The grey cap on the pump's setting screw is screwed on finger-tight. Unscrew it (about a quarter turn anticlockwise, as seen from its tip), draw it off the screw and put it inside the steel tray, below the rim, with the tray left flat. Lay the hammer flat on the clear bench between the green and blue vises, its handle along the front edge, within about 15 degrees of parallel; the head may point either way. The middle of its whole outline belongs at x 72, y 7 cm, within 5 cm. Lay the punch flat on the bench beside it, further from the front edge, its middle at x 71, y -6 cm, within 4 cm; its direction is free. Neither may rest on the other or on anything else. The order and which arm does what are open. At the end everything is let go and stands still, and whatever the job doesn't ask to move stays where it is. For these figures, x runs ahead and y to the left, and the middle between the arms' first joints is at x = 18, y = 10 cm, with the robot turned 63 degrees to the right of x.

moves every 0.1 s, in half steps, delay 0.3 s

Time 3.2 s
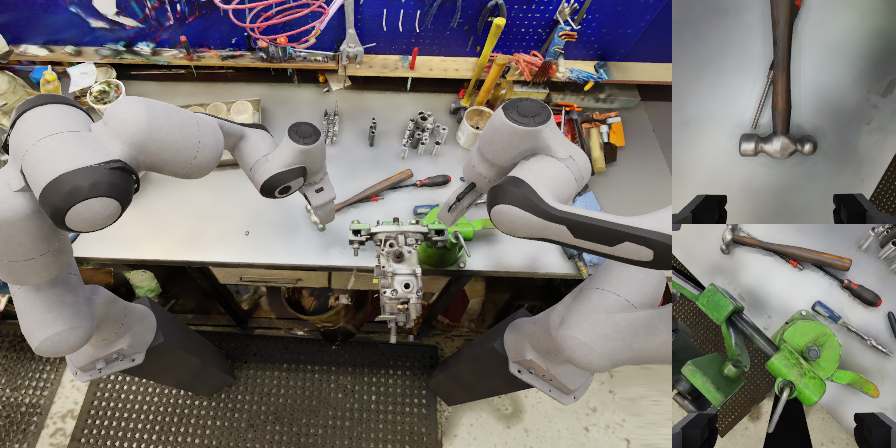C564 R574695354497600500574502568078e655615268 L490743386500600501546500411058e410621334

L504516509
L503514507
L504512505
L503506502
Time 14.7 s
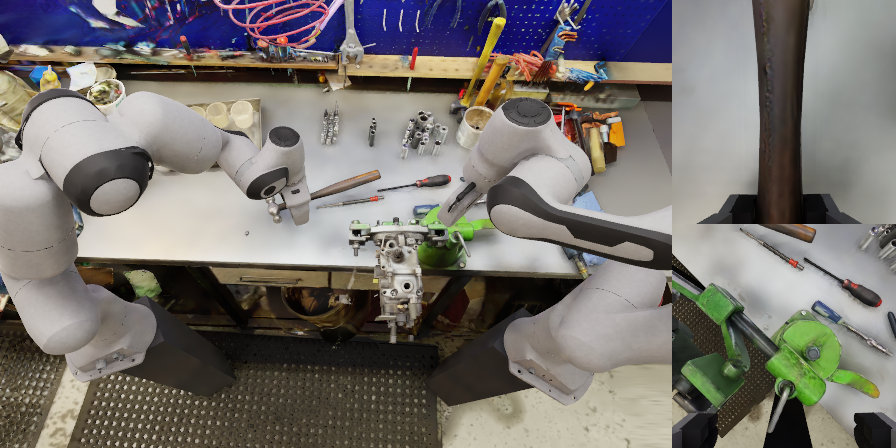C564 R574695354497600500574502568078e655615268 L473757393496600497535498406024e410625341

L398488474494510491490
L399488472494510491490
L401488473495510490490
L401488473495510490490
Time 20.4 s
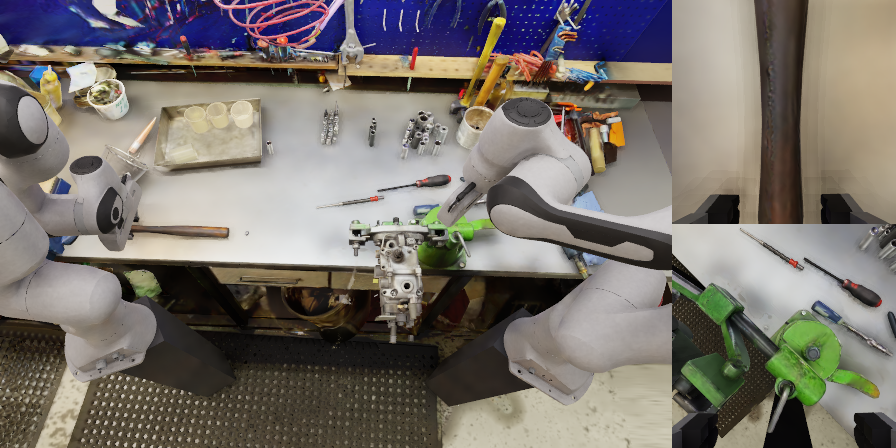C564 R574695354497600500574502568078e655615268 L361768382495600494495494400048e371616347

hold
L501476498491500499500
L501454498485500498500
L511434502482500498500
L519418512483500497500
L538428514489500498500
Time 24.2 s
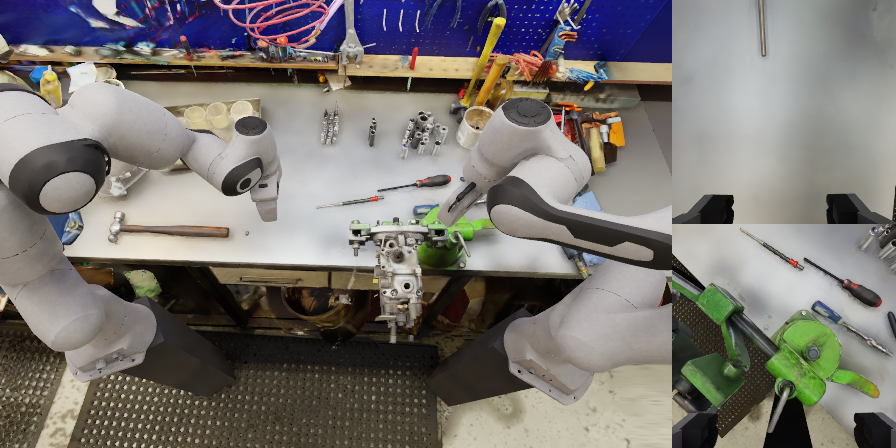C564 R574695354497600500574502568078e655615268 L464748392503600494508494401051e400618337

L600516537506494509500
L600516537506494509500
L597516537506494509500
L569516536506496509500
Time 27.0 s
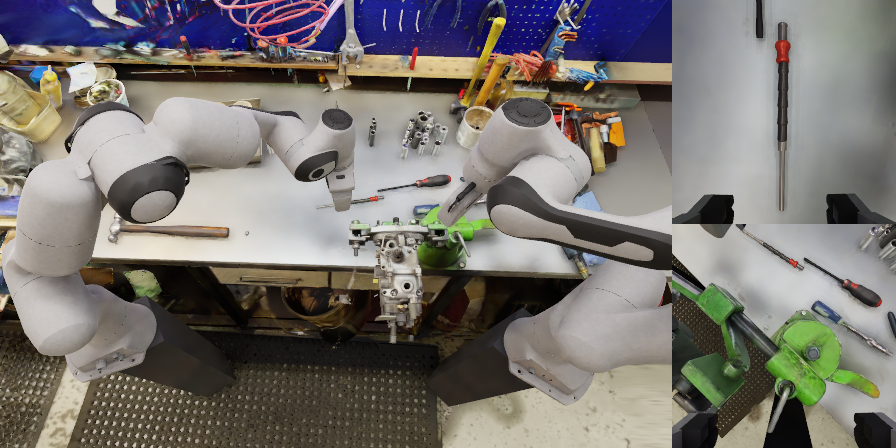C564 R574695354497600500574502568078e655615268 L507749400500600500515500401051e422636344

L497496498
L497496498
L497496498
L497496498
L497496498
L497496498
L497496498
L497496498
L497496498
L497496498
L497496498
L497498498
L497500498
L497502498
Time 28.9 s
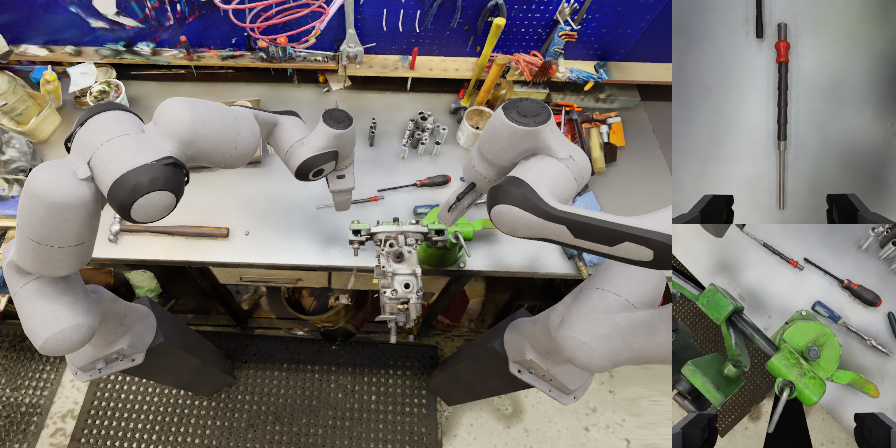C564 R574695354497600500574502568078e655615268 L507749400500600500515500401051e422636344

L517510503501500498495
L535522505500500500495
L558536508500500500494
L580550512
L588564515500500500493
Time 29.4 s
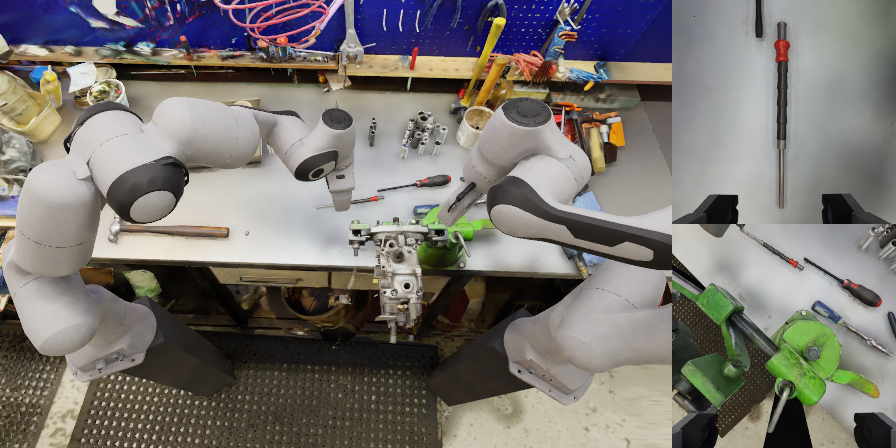C564 R574695354497600500574502568078e655615268 L507749400500600500515500401044e422636344

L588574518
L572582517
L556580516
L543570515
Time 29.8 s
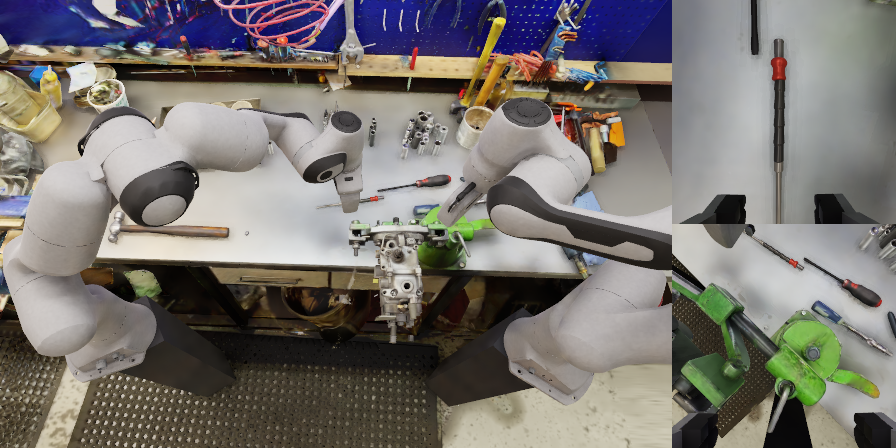C564 R574695354497600500574502568078e655615268 L513752400500600500515500401036e426641345

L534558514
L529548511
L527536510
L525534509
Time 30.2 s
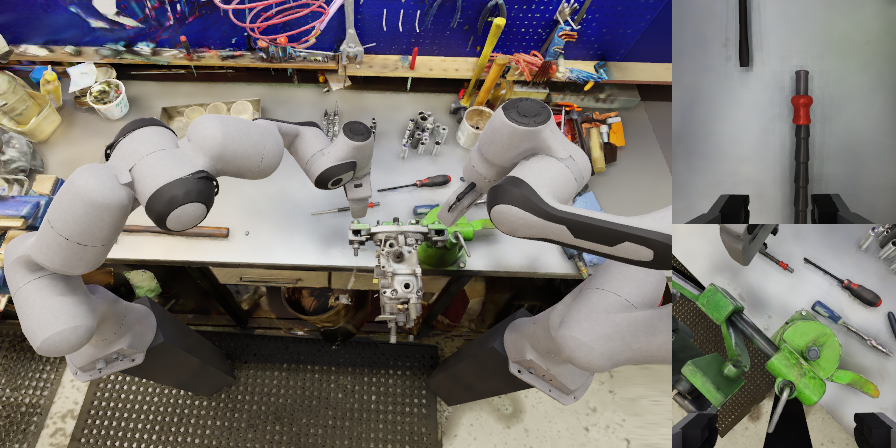C564 R574695354497600500574502568078e655615268 L518761401500600499515500401034e431649347

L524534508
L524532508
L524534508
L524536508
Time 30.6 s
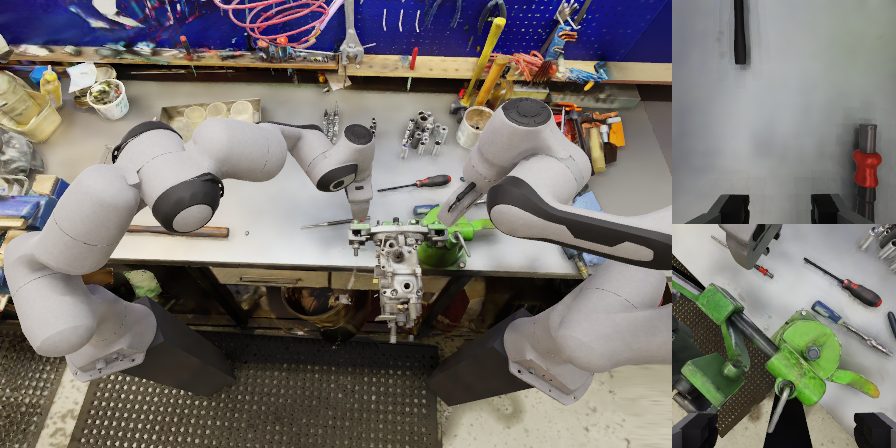C564 R574695354497600500574502568078e655615268 L519764401499600499515499401034e432652348

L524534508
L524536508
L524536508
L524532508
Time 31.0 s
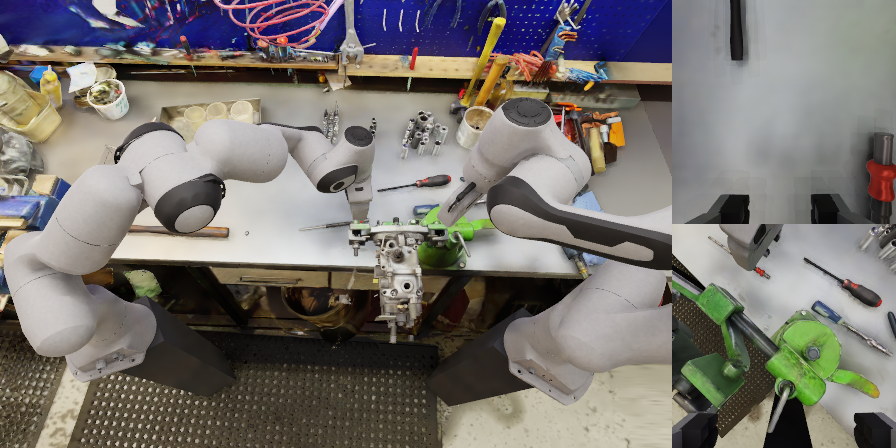C564 R574695354497600500574502568078e655615268 L519766401499600499515499401034e432653348

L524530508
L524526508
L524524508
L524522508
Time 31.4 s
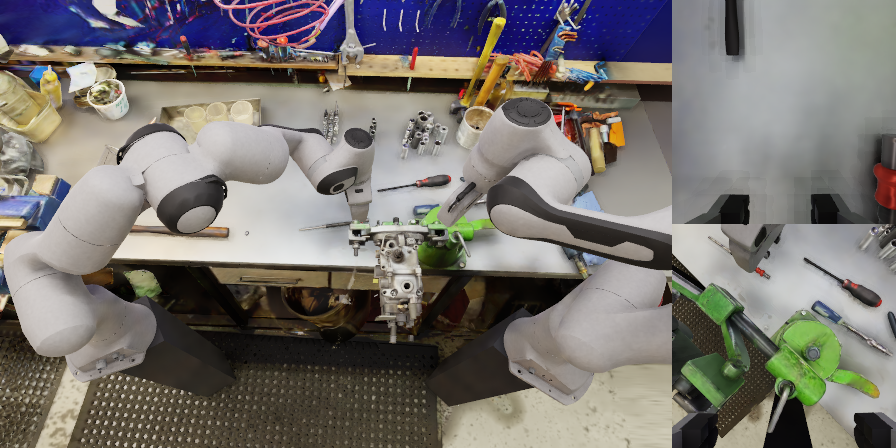C564 R574695354497600500574502568078e655615268 L519767401499600499515499401034e433654349

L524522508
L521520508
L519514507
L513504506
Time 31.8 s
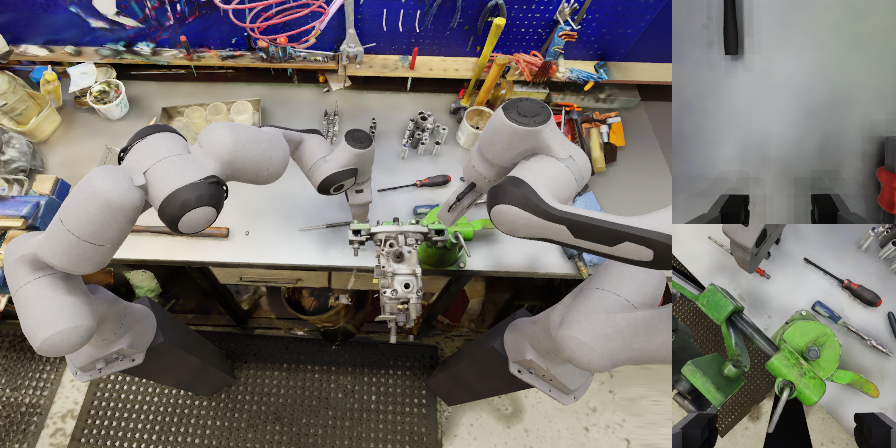C564 R574695354497600500574502568078e655615268 L519768401499600499515499401034e433655349

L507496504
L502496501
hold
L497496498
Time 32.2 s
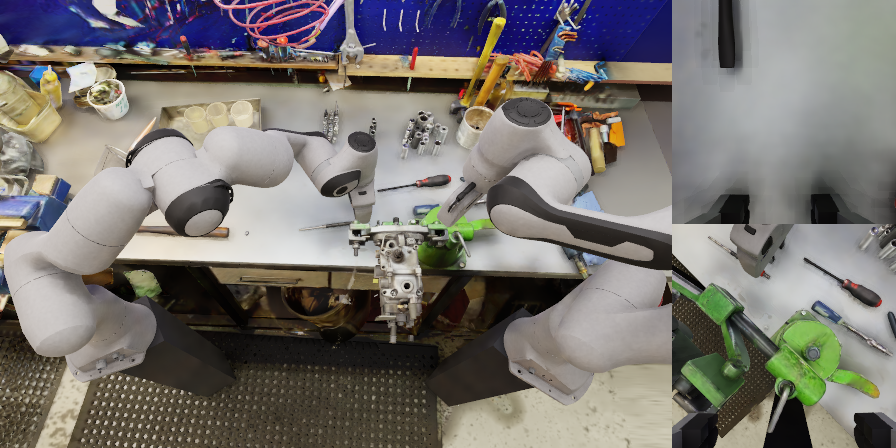C564 R574695354497600500574502568078e655615268 L522771402500600500515500401034e435658349

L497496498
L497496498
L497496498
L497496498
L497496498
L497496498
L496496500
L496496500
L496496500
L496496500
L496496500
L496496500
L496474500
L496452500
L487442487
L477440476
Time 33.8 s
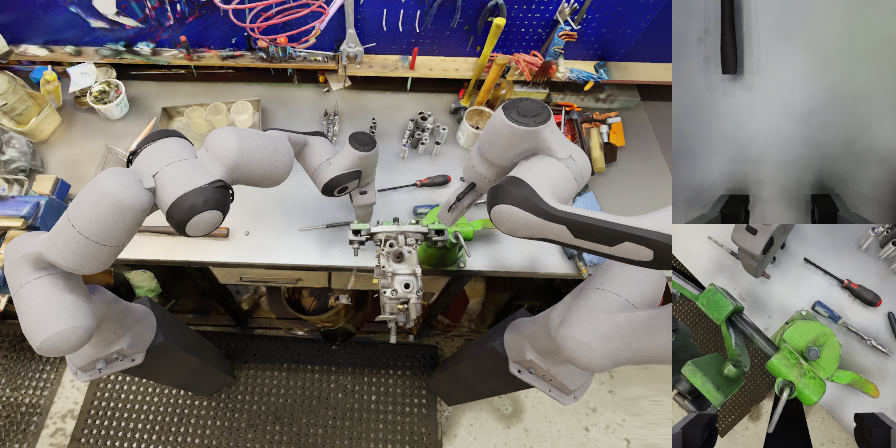C564 R574695354497600500574502568078e655615268 L522771402500600500515500401034e435658349

L456460454
L440480434499502502500
L428494422
L426500416
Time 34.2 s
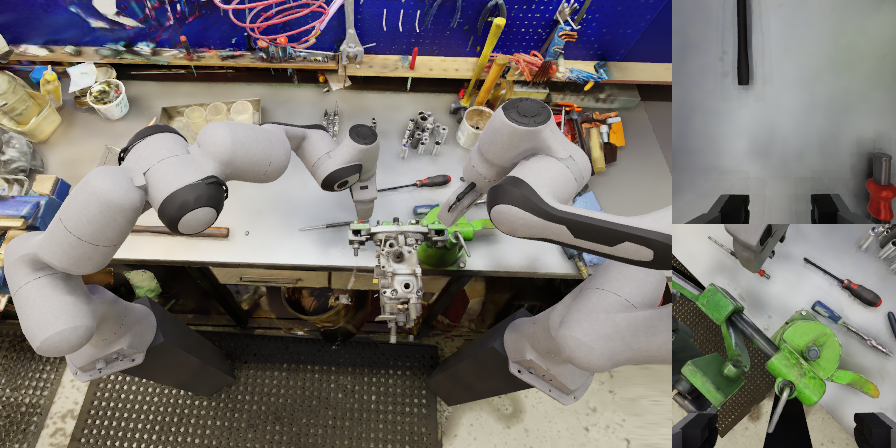C564 R574695354497600500574502568078e655615268 L522763402500600500515500401034e433653348

L442498438
L448498444
L454498450
L462500459
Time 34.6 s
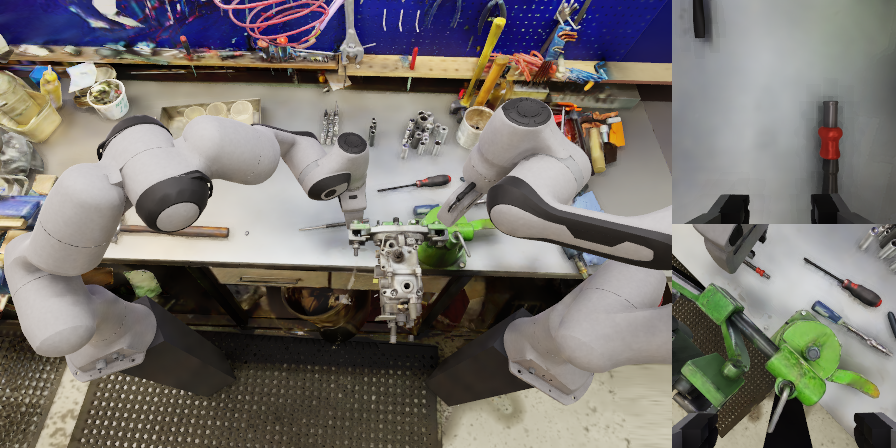C564 R574695354497600500574502568078e655615268 L513762392499600498513499401034e429644345

L472512469
L482520479
L490522489
L494524494
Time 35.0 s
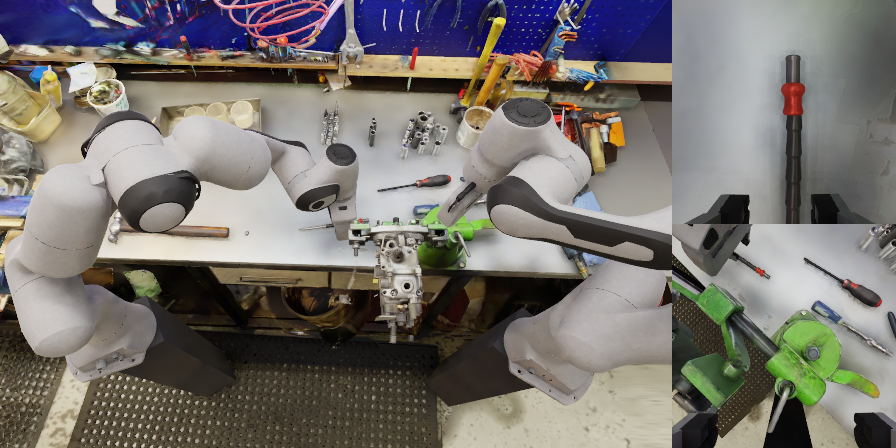C564 R574695354497600500574502568078e655615268 L507763385498600498513499401034e426639342

L498524499
L502520501
L505524503
L507528504
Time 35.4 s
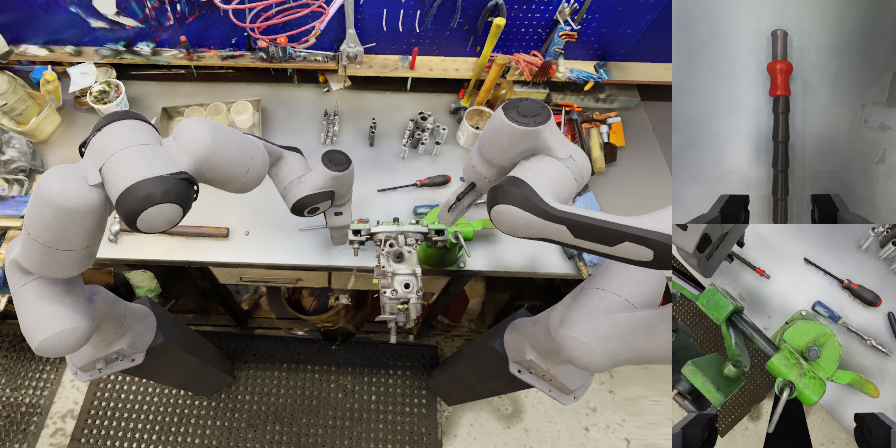C564 R574695354497600500574502568078e655615268 L505765383498600498513499401034e426638342

L507530504
L507534504
L508536505
L508532505
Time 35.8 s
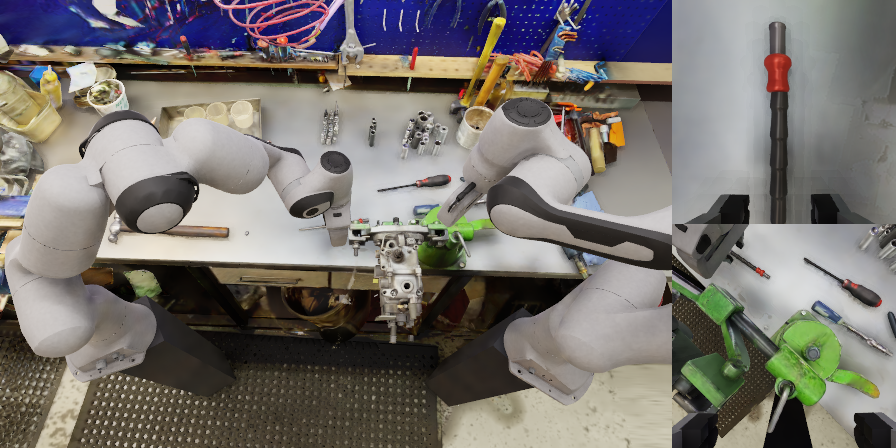C564 R574695354497600500574502568078e655615268 L504766382498600498513499401034e426638342

L510526506
L510522506
L510518506
L512518507
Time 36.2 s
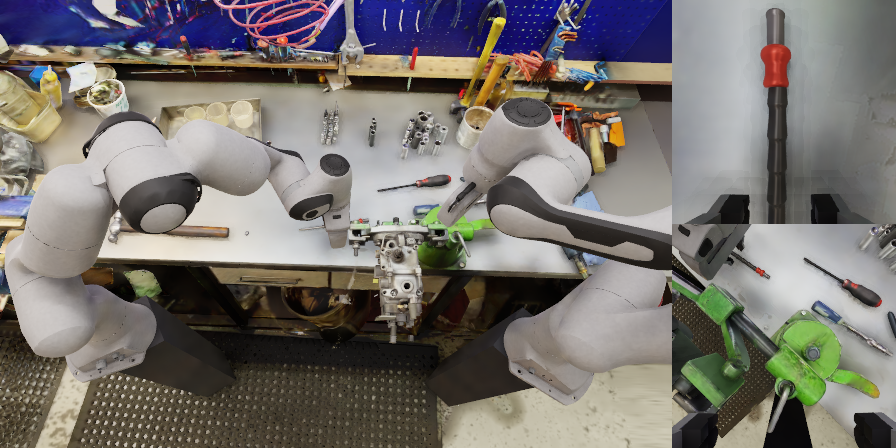C564 R574695354497600500574502568078e655615268 L504768382498600498513498401034e427639342

L510518506
L510516506
L508512505
L507506507
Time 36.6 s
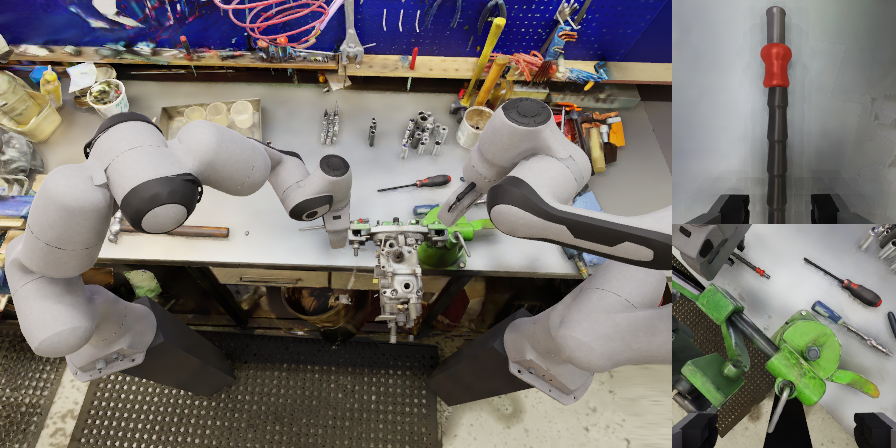C564 R574695354497600500574502568078e655615268 L504769382499600499513499401034e427640342

L506502506
L504498505
L501498503
hold
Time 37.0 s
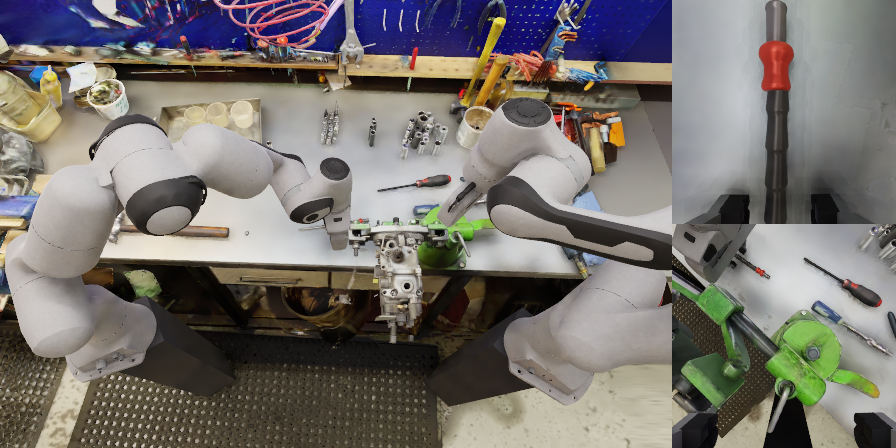C564 R574695354497600500574502568078e655615268 L505771382500600499514500401034e428641342

hold
hold
hold
L498500499500502500466
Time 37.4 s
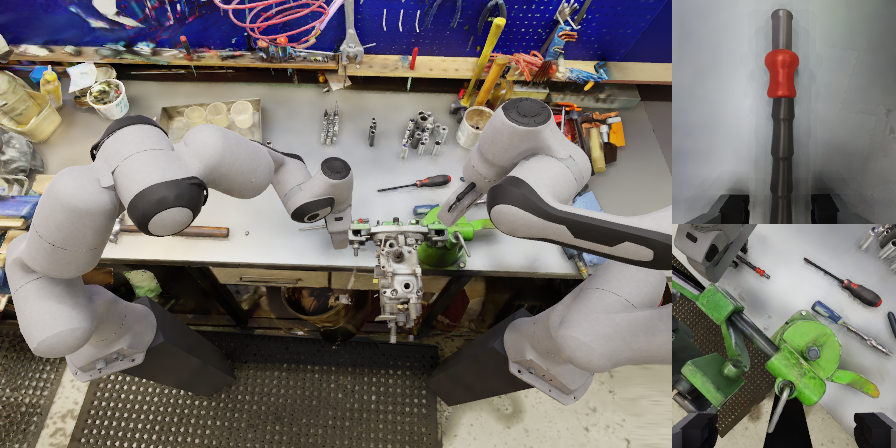C564 R574695354497600500574502568078e655615268 L506770383500600500514500401034e429642342

L498500499500502500466
L498500499500502500482
L498500499500502500489
L498500499500502500489
L498500499500502500489
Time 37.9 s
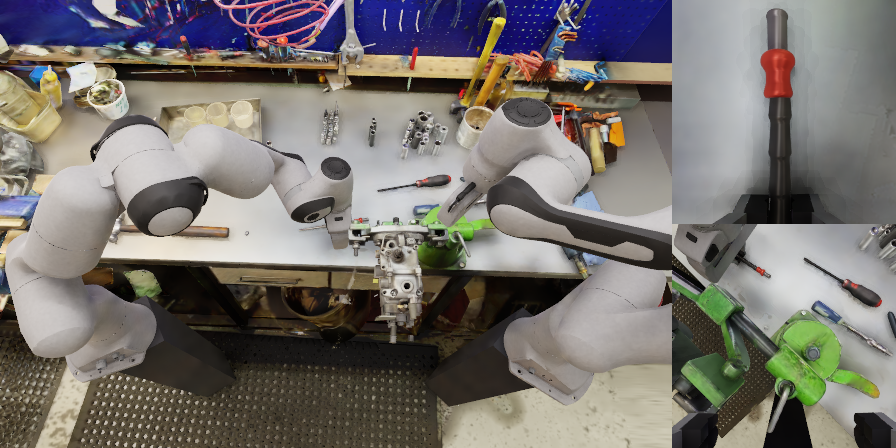C564 R574695354497600500574502568078e655615268 L506770383500600500514500401012e429642342

L498480499
L498460499
L497434498
L497410498
L495418497
L492438495
L488462493
L486480489
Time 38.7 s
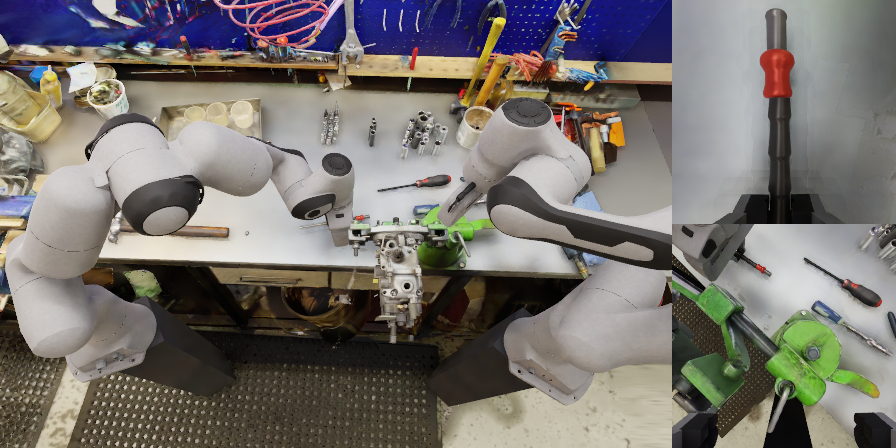C564 R574695354497600500574502568078e655615268 L507765384500600501514501401012e427640341

L488488490
L491490492
L496492495
L501492498
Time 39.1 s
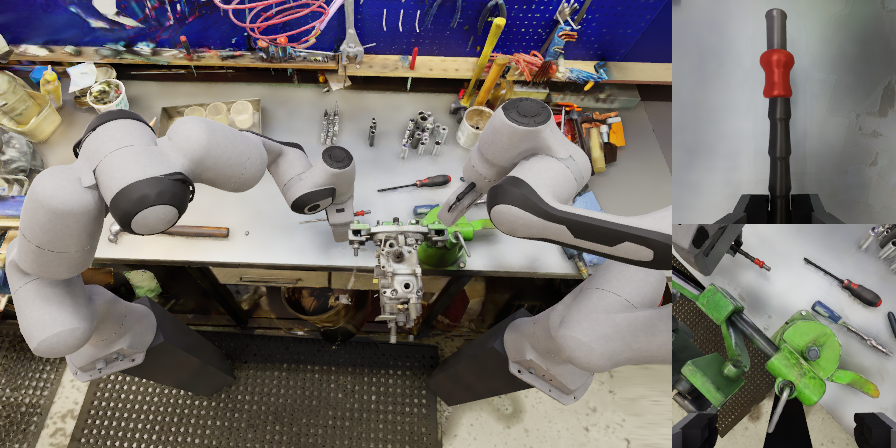C564 R574695354497600500574502568078e655615268 L506760384500600501514501401012e425636340

L503496499
hold
hold
hold
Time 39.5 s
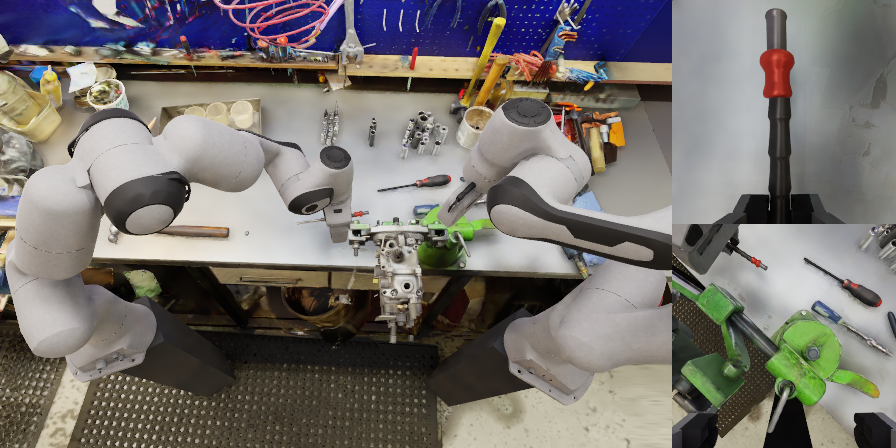C564 R574695354497600500574502568078e655615268 L505759383500600501513501401012e424635340

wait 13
L480502506
L457502508
L430500513500502500490
L411494515501504498490
L399486514501506498490
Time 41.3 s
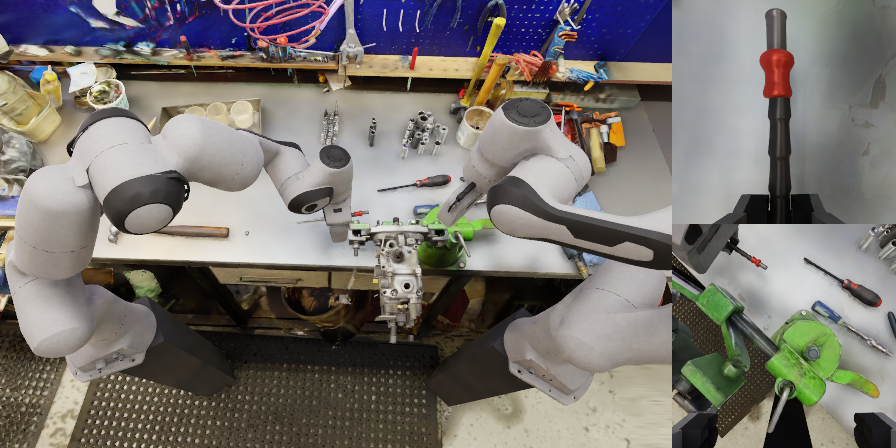C564 R574695354497600500574502568078e655615268 L504759383499600500513500401012e423634340

L394478511502504497490
L393474509502504497490
L394474507502504497490
L395474505502504497490
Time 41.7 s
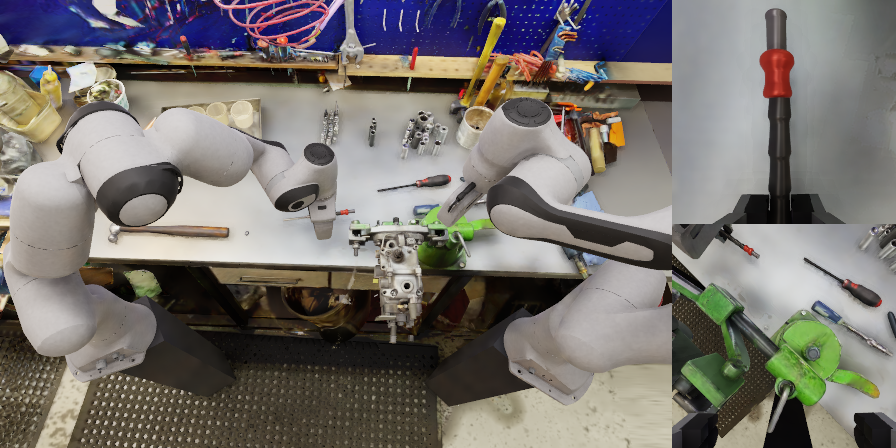C564 R574695354497600500574502568078e655615268 L493762387498600499511499401012e420632342

L397476506502504497490
L397478506502504497490
L397478506502504497490
L397480506502504497490
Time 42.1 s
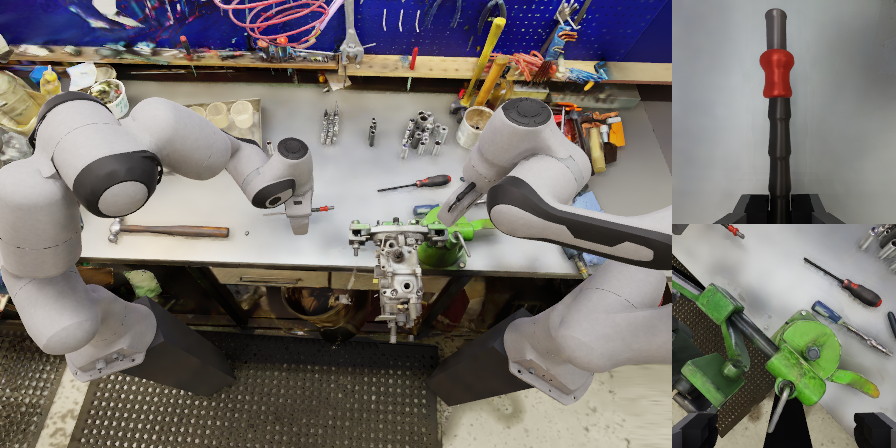C564 R574695354497600500574502568078e655615268 L479761390498600499508499400012e413627342

L398478509502504497490
L398478509503504495490
L399478507503504495490
L399478507503504495490
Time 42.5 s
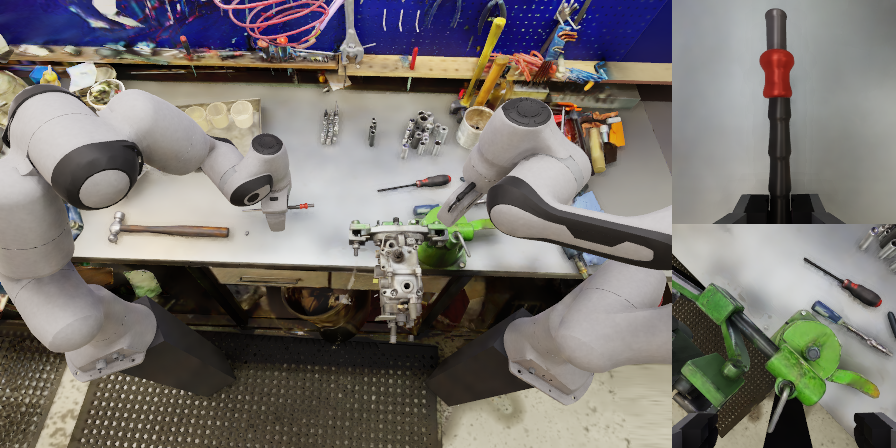C564 R574695354497600500574502568078e655615268 L464760392498600499505499400012e407623343

L399478507
L400478508502502497490
L400478508504502498490
L400478508504504498490
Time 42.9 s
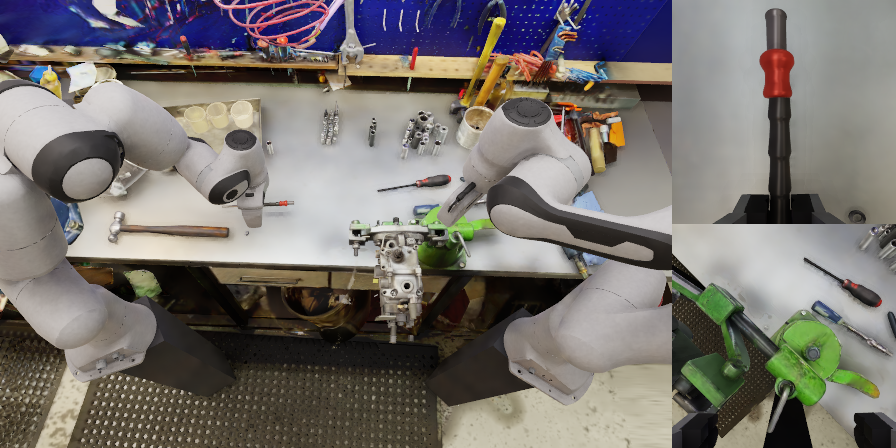C564 R574695354497600500574502568078e655615268 L450760395498600499502499400012e400620343

L400478508505504496490
L400480508505504496490
L400480508
L400480508504502498490
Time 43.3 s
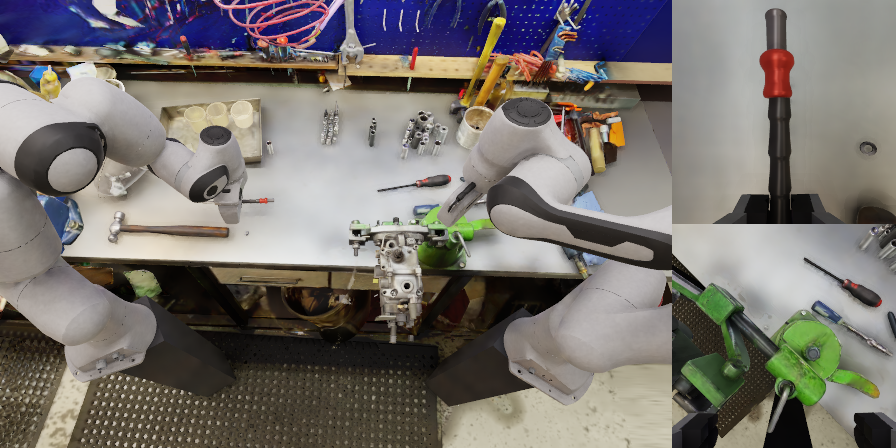C564 R574695354497600500574502568078e655615268 L435759398498600498499498400012e394618343

L402480509
L409482509504502498490
L418486507
L434506503505502496490
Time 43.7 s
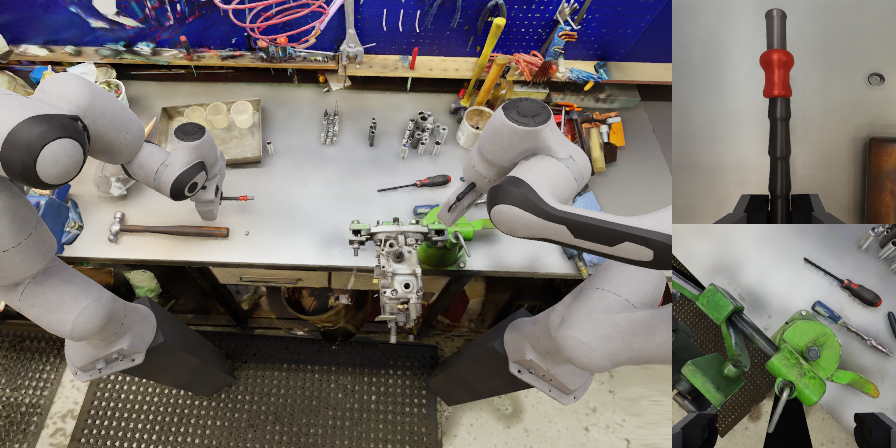C564 R574695354497600500574502568078e655615268 L421759400498600498497498400012e389616343

L451520500
L469520497
L483530497
L494538499
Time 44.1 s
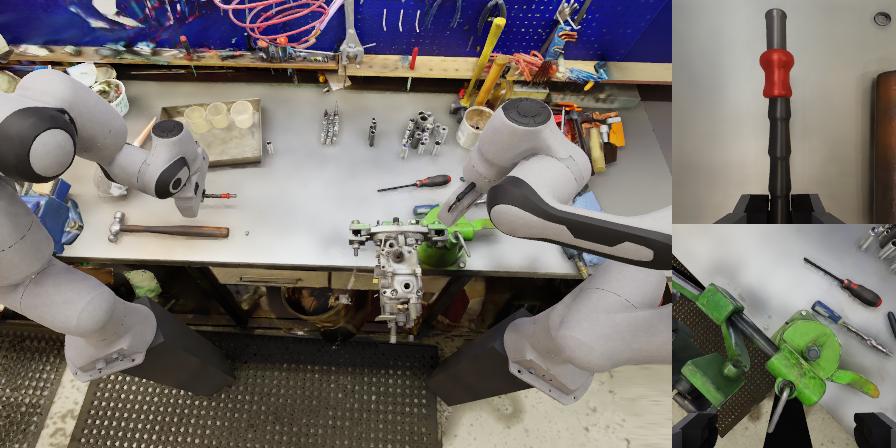C564 R574695354497600500574502568078e655615268 L409759402499600499495499400012e385615343

L497536501
L499536502
L501532503
L503524507
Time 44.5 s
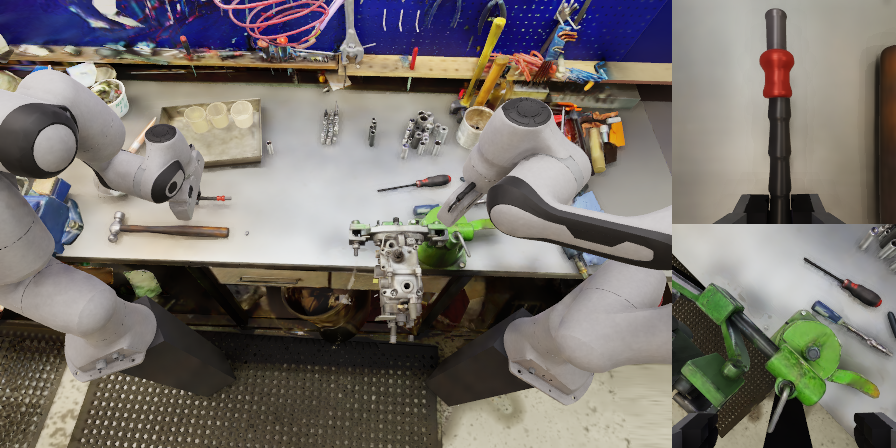C564 R574695354497600500574502568078e655615268 L406762402499600499494499400012e385616345

L502522508
L504524509
L503522511
L504524512
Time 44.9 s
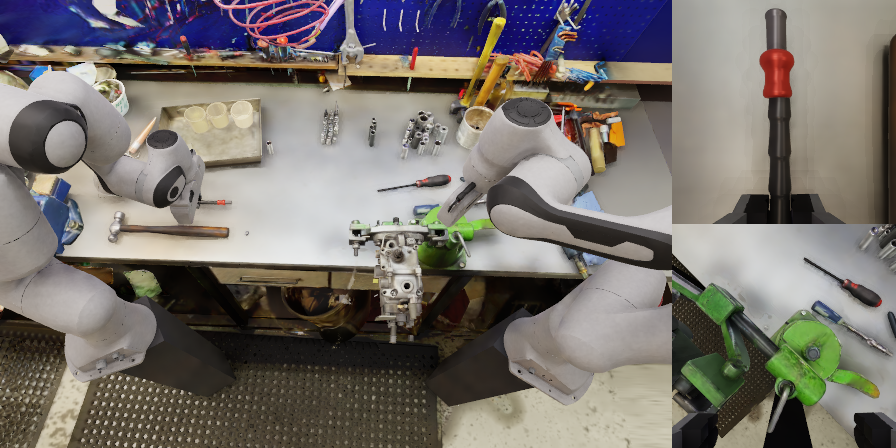C564 R574695354497600500574502568078e655615268 L405765401499600499494499400012e386618349

L504526512
L504522512
L503518511
L503512511
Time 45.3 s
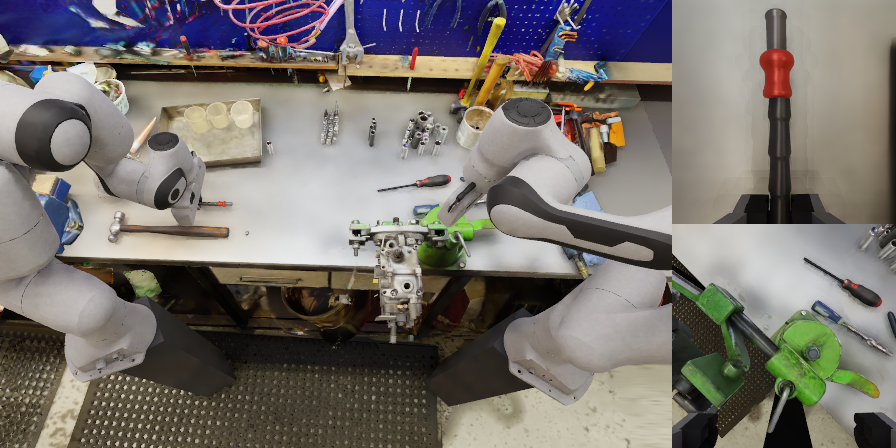C564 R574695354497600500574502568078e655615268 L405767401499600499494499400012e387619350

L503510511
L503508511
L504508509
L502508508
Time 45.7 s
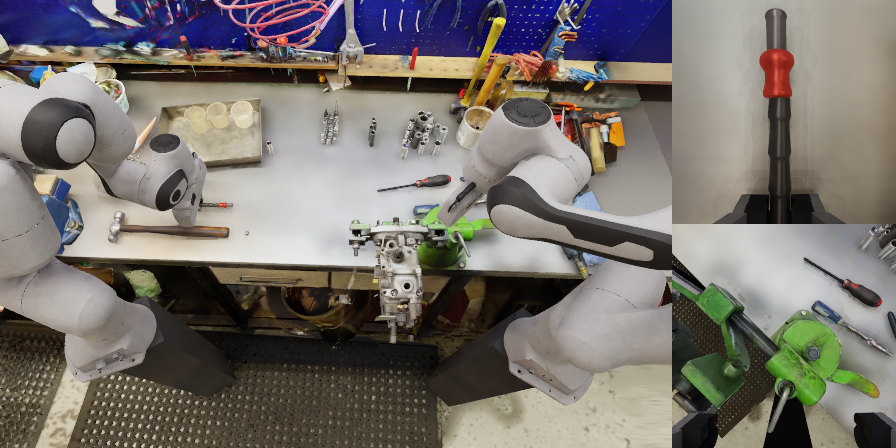C564 R574695354497600500574502568078e655615268 L405769401499600499494499400012e387621352

L501506506
L501504503
hold
hold
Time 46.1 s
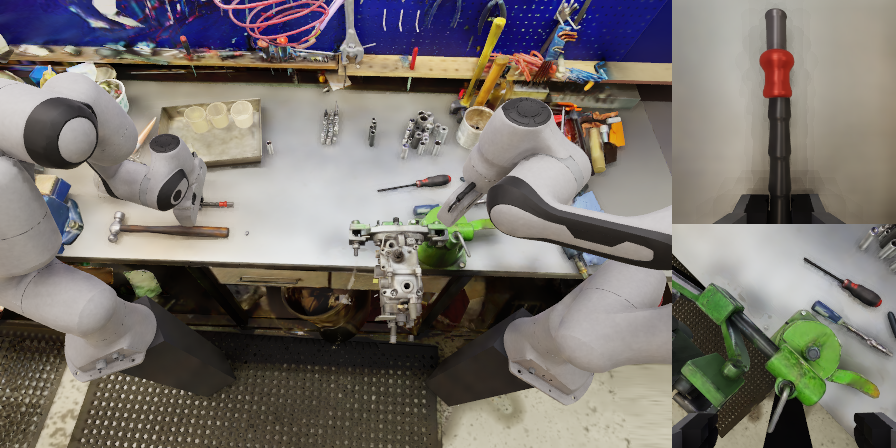C564 R574695354497600500574502568078e655615268 L406769402500600500495500400012e387621353

hold
hold
L500498500500500500523
L500498500500500500523
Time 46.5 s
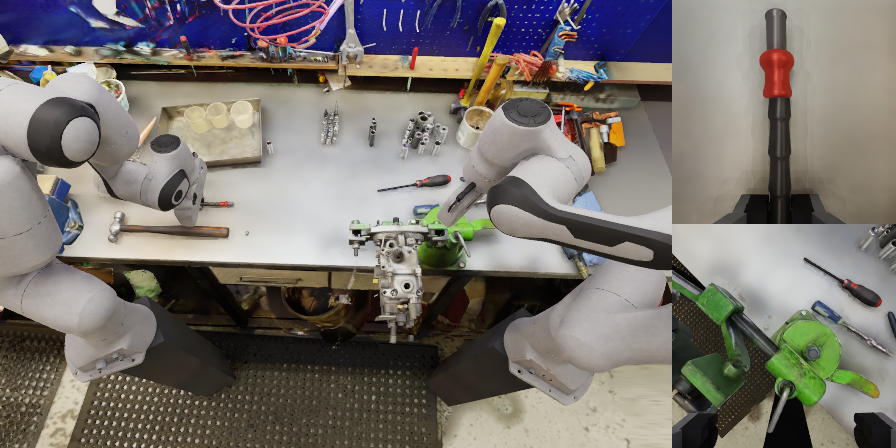C564 R574695354497600500574502568078e655615268 L406770402500600500495500400012e388622353

L500498500500500500521
hold
hold
hold
hold
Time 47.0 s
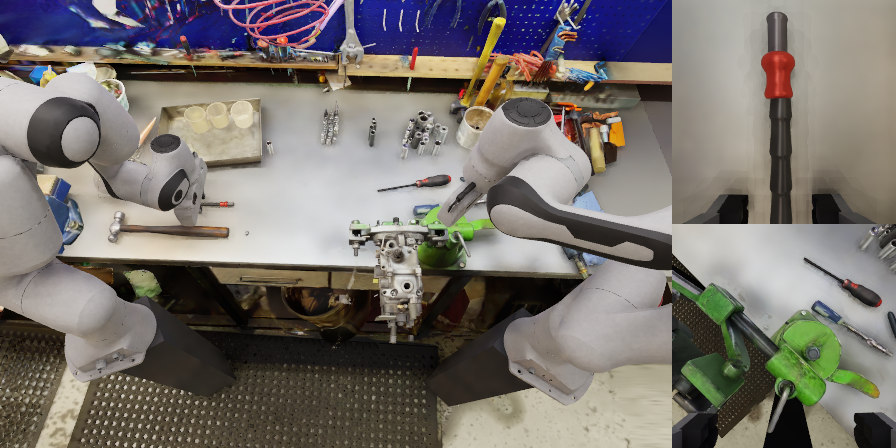C564 R574695354497600500574502568078e655615268 L406770402500600500495500400035e388622353

L499476497
L499452497
L500430496
L503410492
L509410478
L516416460
L528438437
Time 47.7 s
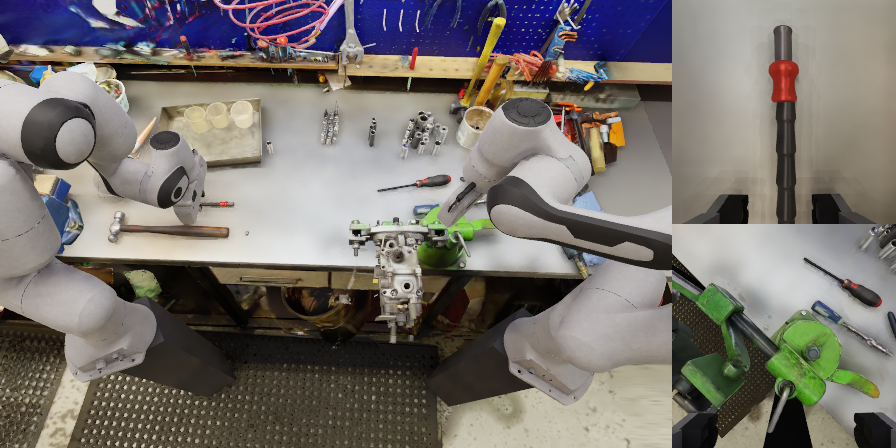C564 R574695354497600500574502568078e655615268 L406767403500600500495500400035e387620350

L538456420
L548472408502498501500
L553478404
L553480404
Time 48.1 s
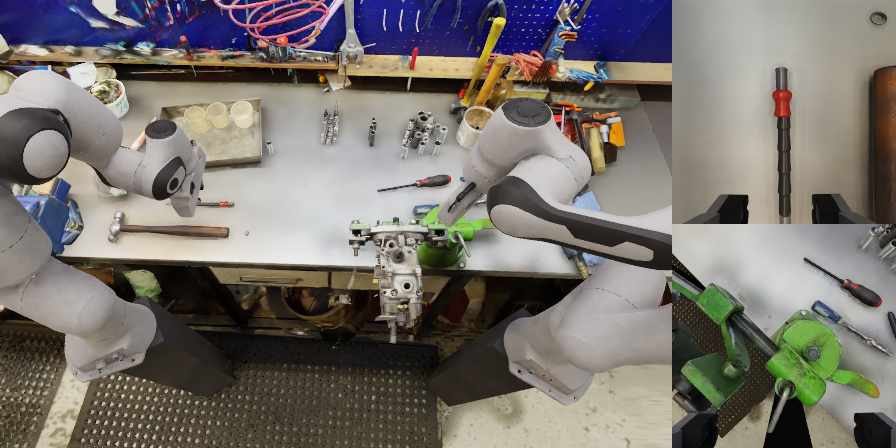C564 R574695354497600500574502568078e655615268 L409757401501600501494501400035e384614341

L554478406504498500500
L553478408506498501500
L550478409507498500500
L550478409507498500500
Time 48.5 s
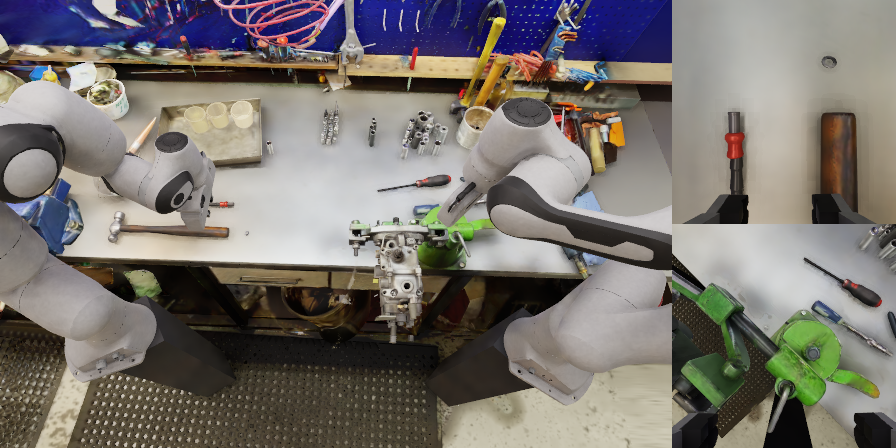C564 R574695354497600500574502568078e655615268 L418755390501600500495500400035e385612335

L547478409507498500500
L547478409507498500500
L548478412507498500500
L548476412507498500500
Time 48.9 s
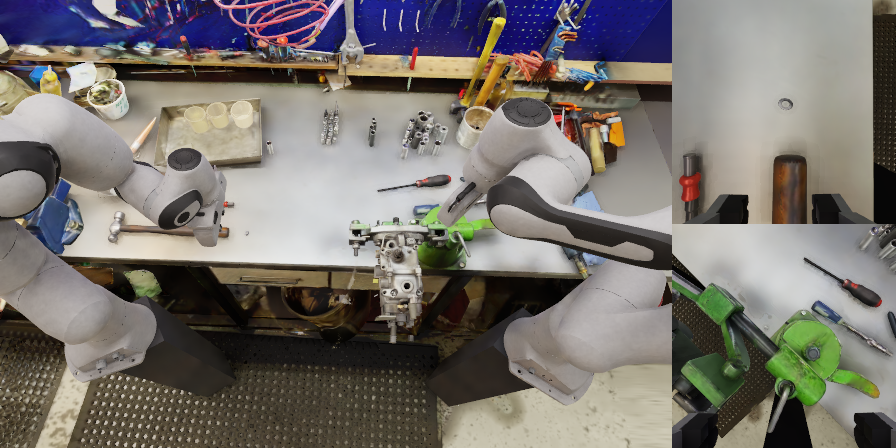C564 R574695354497600500574502568078e655615268 L428754378502600501496501400035e386610329

L547476414509498501500
L547474414510498499500
L544472414513498499500
L543470416514496497500
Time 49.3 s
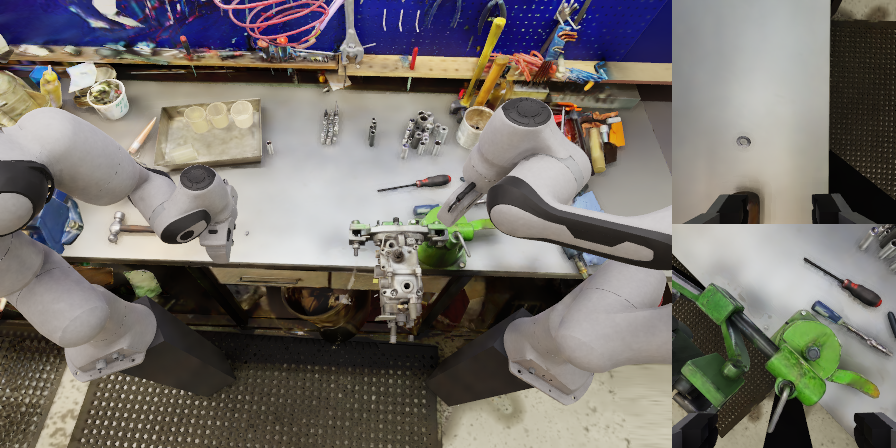C564 R574695354497600500574502568078e655615268 L437753366502600502497503400035e387610325

L542468418517496496500
L541466420517494496500
L540464421518494495500
L541462424519494496500
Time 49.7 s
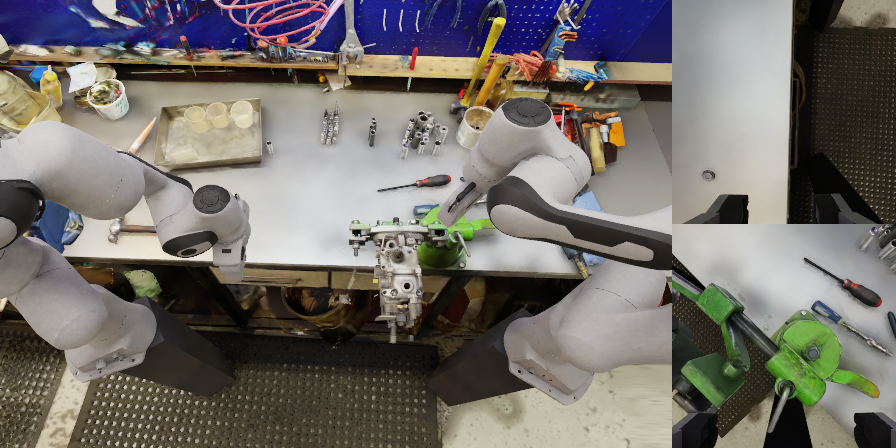C564 R574695354497600500574502568078e655615268 L447751355503600506498506400035e387609320

L540460428522494495500
L543458432525492494500
L543456435527492495500
L545454439529490495500
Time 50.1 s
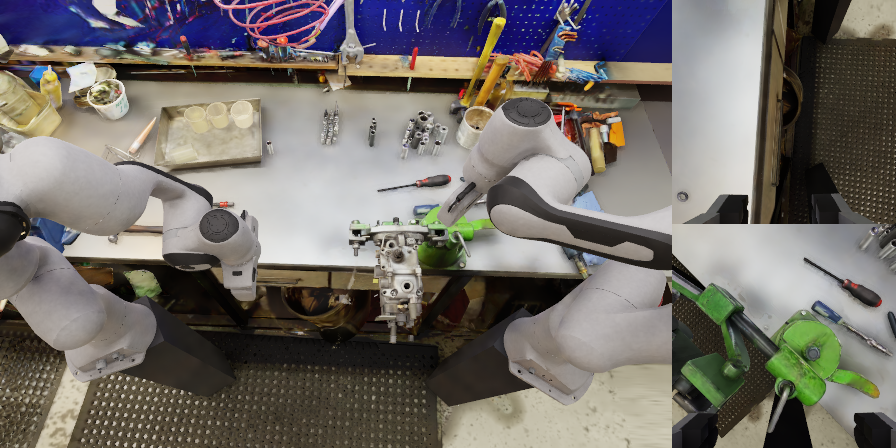C564 R574695354497600500574502568078e655615268 L455747342507599512501512401035e387608315

L545452439530490493500
L546450442531490491500
L546448442534490491500
L547446444535490489500
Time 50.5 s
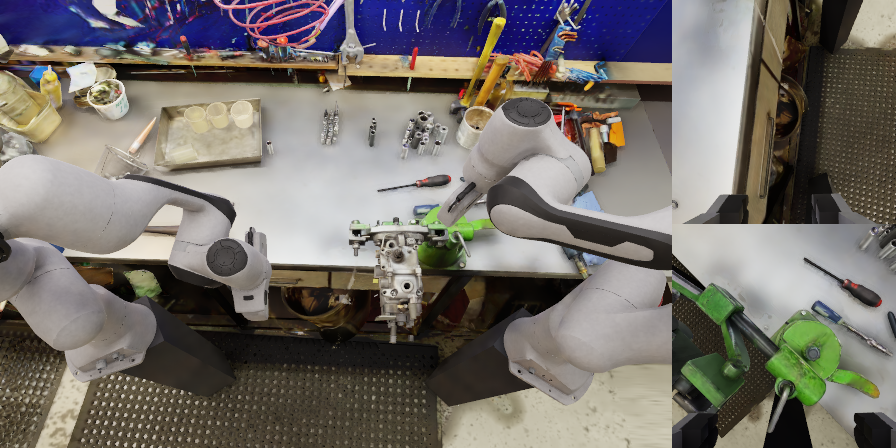C564 R574695354497600500574502568078e655615268 L463743331509597521505521402035e385608309

L546444446538490488500
L547442447538488488500
L548442450539488487500
L550440451538488484500
